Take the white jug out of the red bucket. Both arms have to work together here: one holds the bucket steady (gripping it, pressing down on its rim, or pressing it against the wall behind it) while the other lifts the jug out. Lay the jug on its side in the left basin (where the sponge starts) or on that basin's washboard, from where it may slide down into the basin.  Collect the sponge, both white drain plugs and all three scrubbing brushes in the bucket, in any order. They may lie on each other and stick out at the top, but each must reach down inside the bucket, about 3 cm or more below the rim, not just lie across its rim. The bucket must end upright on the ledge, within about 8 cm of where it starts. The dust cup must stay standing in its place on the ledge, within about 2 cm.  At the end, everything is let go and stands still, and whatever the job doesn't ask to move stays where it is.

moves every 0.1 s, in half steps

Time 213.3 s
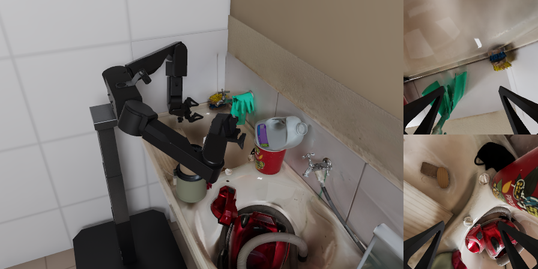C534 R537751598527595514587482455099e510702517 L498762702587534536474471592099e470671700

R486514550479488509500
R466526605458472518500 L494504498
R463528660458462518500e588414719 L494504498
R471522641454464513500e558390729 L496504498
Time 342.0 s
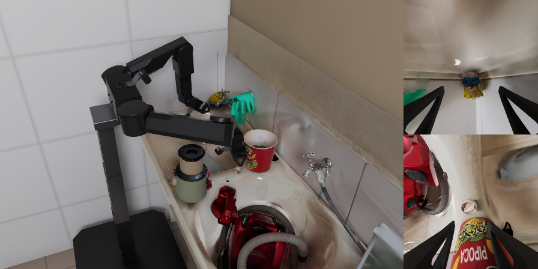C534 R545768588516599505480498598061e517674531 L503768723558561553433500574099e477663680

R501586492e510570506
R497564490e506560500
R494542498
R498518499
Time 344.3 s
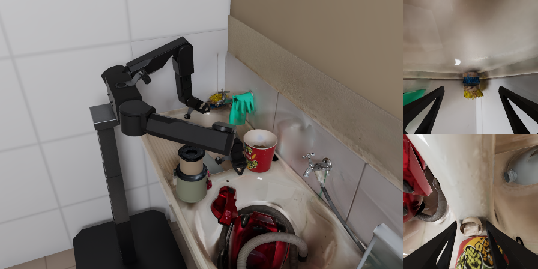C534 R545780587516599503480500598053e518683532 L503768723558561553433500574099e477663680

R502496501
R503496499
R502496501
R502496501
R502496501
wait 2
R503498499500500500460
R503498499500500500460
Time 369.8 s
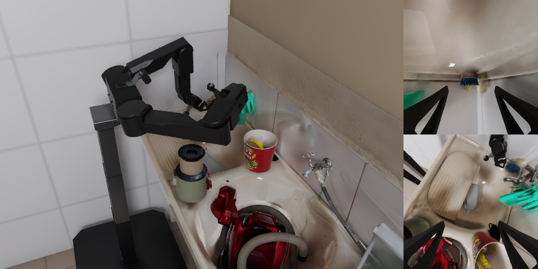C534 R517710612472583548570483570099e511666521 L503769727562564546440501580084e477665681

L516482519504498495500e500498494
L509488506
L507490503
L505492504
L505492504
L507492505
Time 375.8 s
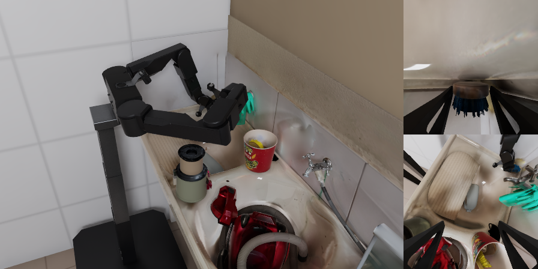C534 R517710612472583548570483570099e511666521 L521776741563561548439500579061e474674694

L503500499500502500460
L503500499500500500460
L503500499500500500460
L503500499500502500460
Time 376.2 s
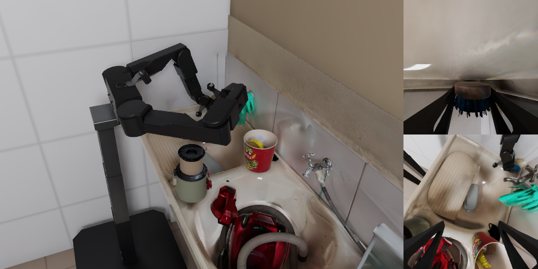C534 R517710612472583548570483570099e511666521 L521776741563561548439500579056e474674693

L484480485
L468464472
L436456439
L413456422e468422520
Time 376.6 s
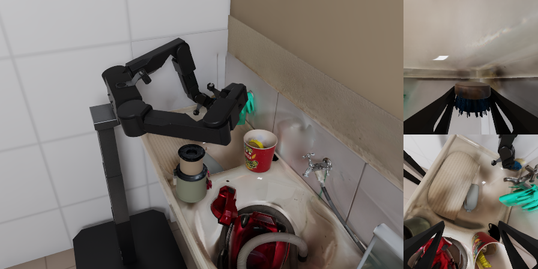C534 R517710612472583548570483570099e511666521 L515768734565558550440498580056e473666693

L387470407494500509490e461428527
L382478398487498505490
L421488435493500506490
L462502472493500506490e489488511
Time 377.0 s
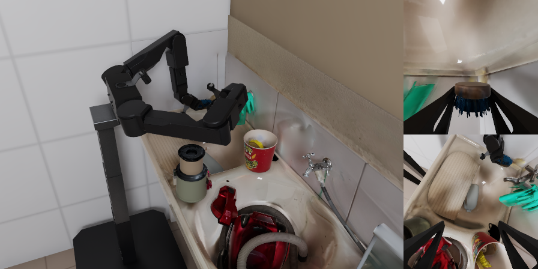C534 R517710612472583548570483570099e511666521 L498764720563562548440499580056e468656695

L495500496e493498512
hold
L497500503
hold
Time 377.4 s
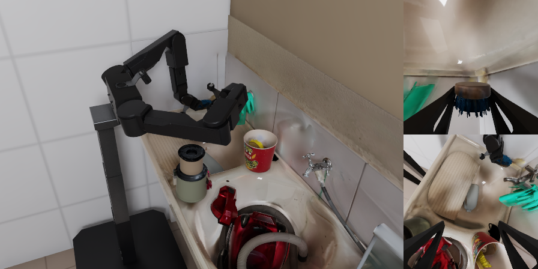C534 R517710612472583548570483570099e511666521 L497764719562562548439500580056e468656696

hold
hold
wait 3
L503498486502506501490e502498496
L510492448504520502490e505494489
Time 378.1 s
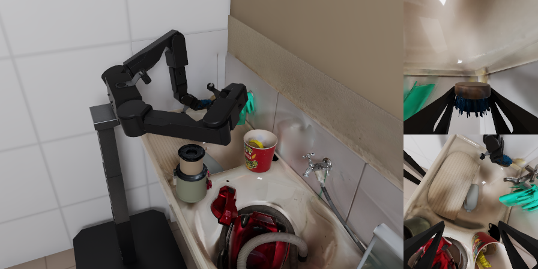C534 R517710612472583548570483570099e511666521 L498764719564561547442499581056e467656696

L517484395506538502490e507488477
L517474341508556501490e512484466
L517460298509572495490e515482457
L508444272507580488490e514482454
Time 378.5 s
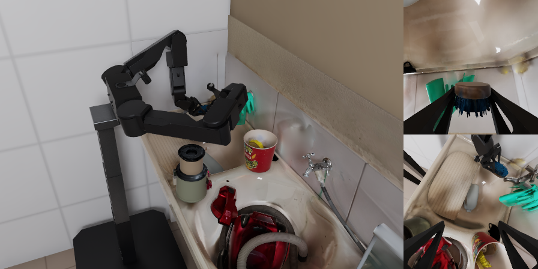C534 R517710612472583548570483570099e511666521 L503756688581554521480491598056e469653691

L491426267505584478490e513480453
L475410270501584470490e513480453
L456406294499576470490e508482458
L447408321495568470490e506484464
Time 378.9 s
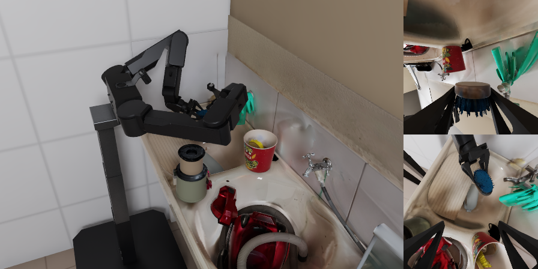C534 R517710612472583548570483570099e511666521 L502739649591534477529485595056e470650684

L446424368493550475490e505488472
L459454421495532487490e504494480
L478486465497514497490e503498488
L493498491
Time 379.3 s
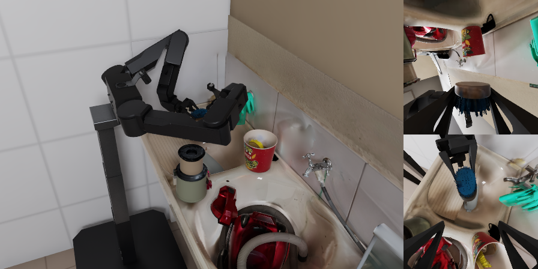C534 R517710612472583548570483570099e511666521 L495728632587521455549484586056e471648681

L494504493
L496504494
L494504493
L494504493
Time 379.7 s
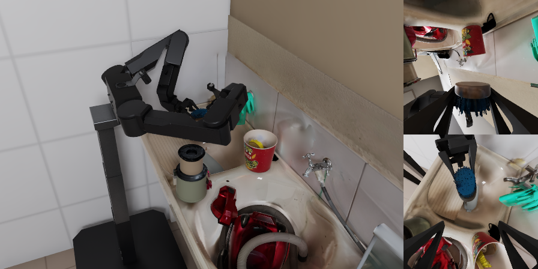C534 R517710612472583548570483570099e511666521 L495728631586521454549483586056e471648681

L495504496
hold
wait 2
R469524528504482506500
R436548556510466513500
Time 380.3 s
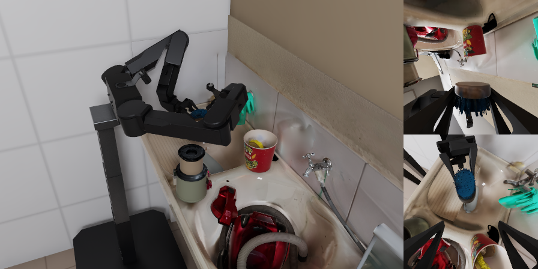C534 R515711614468581549566482573099e512668522 L495728631586521454550484585056e471648680

R426568565507466516500
R429568558503472514500
R447550541503486508500
R457548530500496504500
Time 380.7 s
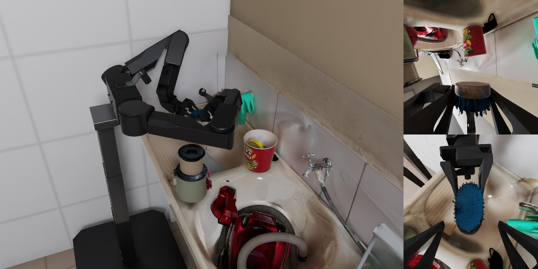C534 R504722624457578546556484581099e518679531 L495728631586521454550484585056e471648680

R468532515
R480516507501494503500
R492508503
R492508503
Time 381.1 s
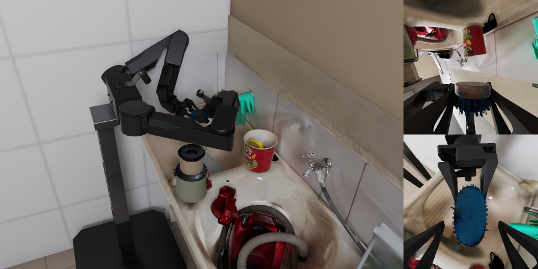C534 R502724625457578546556483581099e518681532 L495728631586521454550484585056e471648680

R493510501498498504460
R493510501498498504460
R495508502499500502460
R497504503499500502460
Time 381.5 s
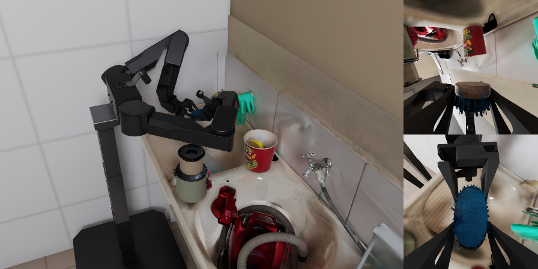C534 R502725625456577545555484582055e518682533 L494728631586521454550484585056e471648680

R496502500499498502460
R497504501500500500460
R499502502500500500460
hold
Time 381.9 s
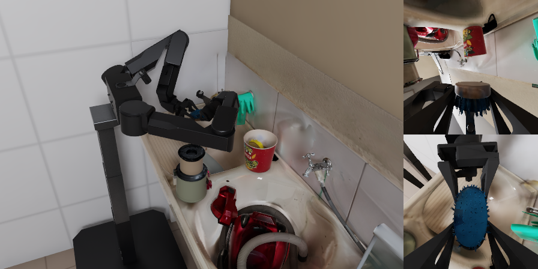C534 R502725626456577545555484582055e518682533 L494728631586522454550484585056e471648680

hold
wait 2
L500500500500500500530
L500500500500500500530
L500500500500500500526
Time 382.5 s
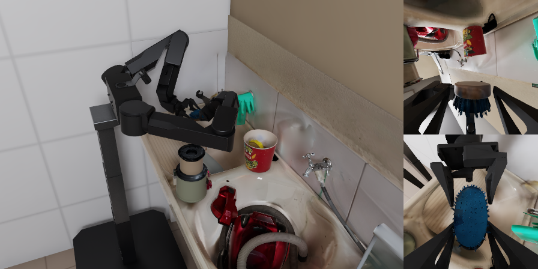C534 R501725626455577545555484582055e519682533 L494728631586521454550484585078e471648680

R503498497 L500500500500500500507
R503498497
R503498497
hold
R529470482496512494490
R556442462491522490490
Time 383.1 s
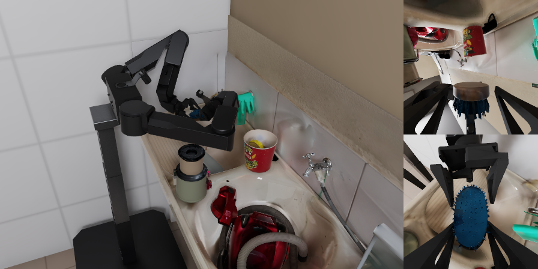C534 R502723624457579544557486581055e518679532 L494728631586521454550484585084e471648681

R586430453485532483490 Le495518535
R595438457483540484490 Le495524545
R601466459472548489490 L497498501493498501500
R605480459467556491490 L497502503
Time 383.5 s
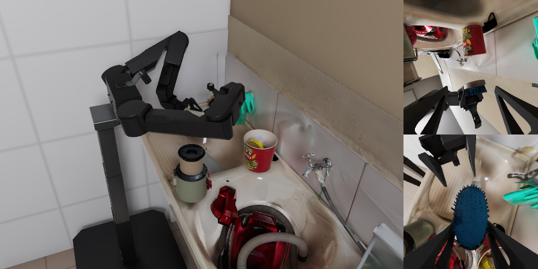C534 R519714616475589539577493563055e513663528 L495727631586521454549484586084e471651685

R612486457464560492490
R612486459464560494490 Le495520533
R613488462463560491490 Le494522536
R608484468463558491490
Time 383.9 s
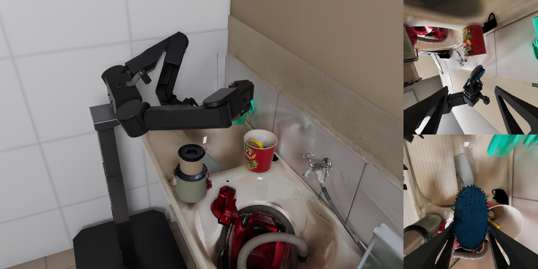C534 R540714607491598520597504524055e511653532 L494728631586521454549484585084e470652688

R605482469464558494490
R611482465464560492490
R599492469469554492490
R585502476474546494490 Le496514520
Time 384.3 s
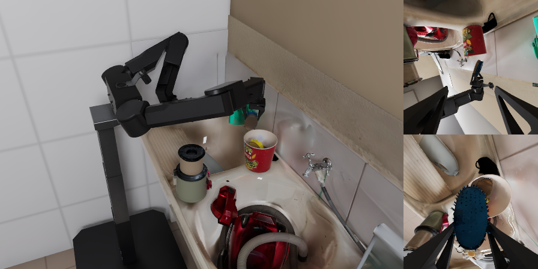C534 R559713600498600496599502485055e513650543 L495727630586521454550482585084e470653688

R555530486482534497490 Le495516522
R535560493490524498490
R514582493492516503490
R510584496491514505490
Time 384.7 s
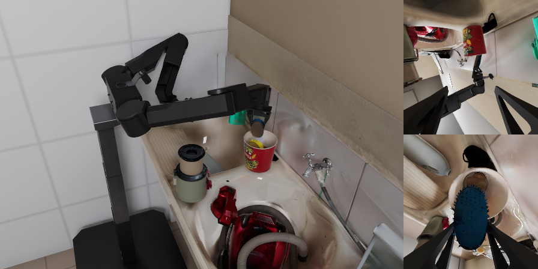C534 R564725599496599490595501469055e516654549 L494728631586521454550484585084e470654691

R513578499492514503490
R516578498493516501490e520556515
R510546496496510500490e514540503
R501516503
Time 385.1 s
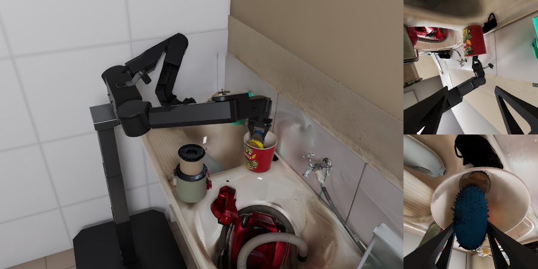C534 R566739598493599485592501462055e519662553 L495727631586521454550483585084e470654691

R506488500
R506486500
R506486500
R506486502
R506488500
R506490500
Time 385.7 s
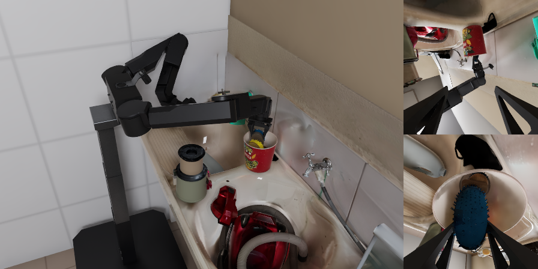C534 R566738599494599486592500462055e519662552 L495727631586521454550483585084e470655691

R504494500
R503498499
hold
hold
R500500500500500500528
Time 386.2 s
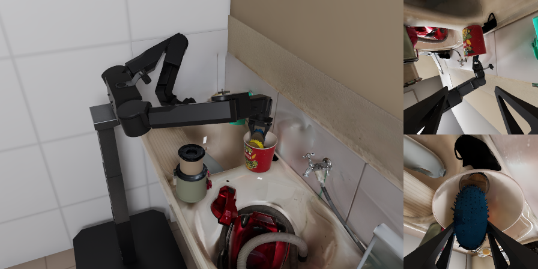C534 R566737599494599486592500461056e519662552 L495727631586521454550483585084e470655691

R500498500500500500528
R500500500500500500524
R500502500498500499505
hold
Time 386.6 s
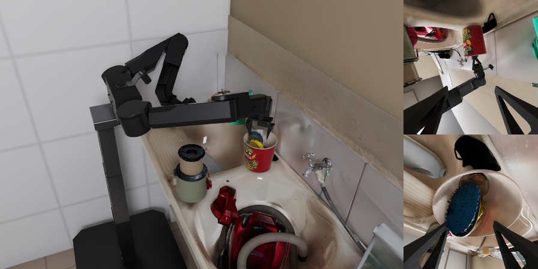C534 R567737599494599486592500461081e519662552 L495727631586521454550483585084e470655691

hold
hold
R499464497503500499500
R498426499505500498500
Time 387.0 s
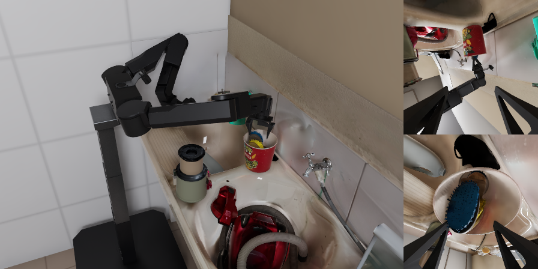C534 R567733598494599486592500461081e518660551 L495727631586521454550483585084e470655691

R493402491508496497500
R483408478505494498500
R468426461502490501500
R461434454502486501500
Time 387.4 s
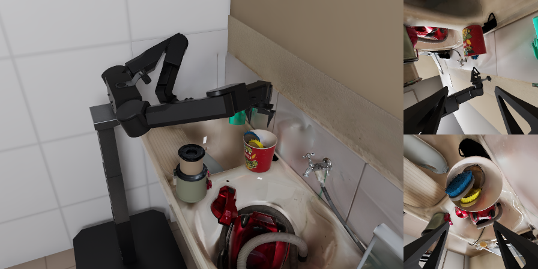C534 R563715593496599489594499465081e513651544 L495727631586521454550483585084e470655691

R471462471502492501500
R486490486
R490514498
R491514501
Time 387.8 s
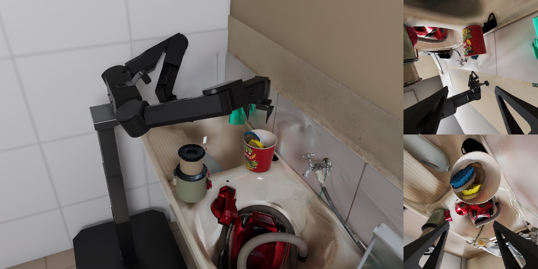C534 R562710591498600490594498467081e510647539 L495727631586521454550483585084e470655691

R493514501
R494514500
R494512500
R496510500
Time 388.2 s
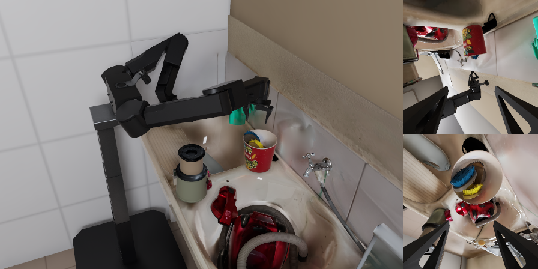C534 R561710591497599490595499467081e510647539 L495727631586521454550483585084e470655691

R497508501
R500504500
hold
hold
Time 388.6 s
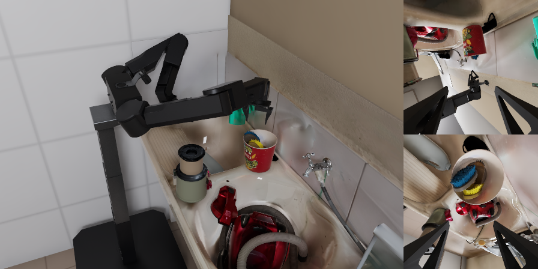C534 R561711591497599490595500467081e511647539 L495727631586521454550483585084e470655691

hold
hold
hold
hold
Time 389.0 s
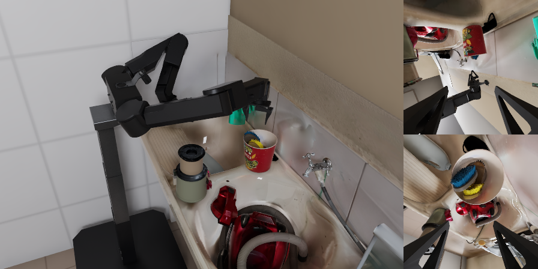C534 R561711591497599490595500467081e511647539 L495727631586521454550483585084e470655691

hold
hold
hold
hold
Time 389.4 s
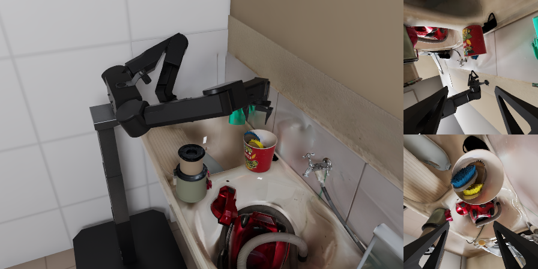C534 R561711591497599490595500467081e511647539 L495727631586521454550483585084e470655691

hold
hold
hold
hold
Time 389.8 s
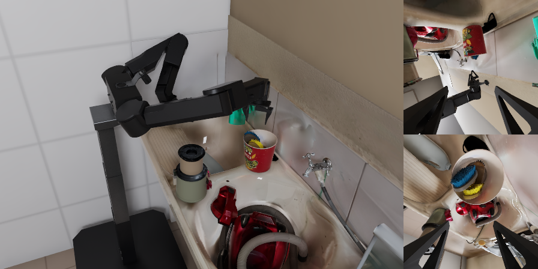C534 R561711591497599490595500467081e511647539 L495727631586521454550483585084e470655691

done
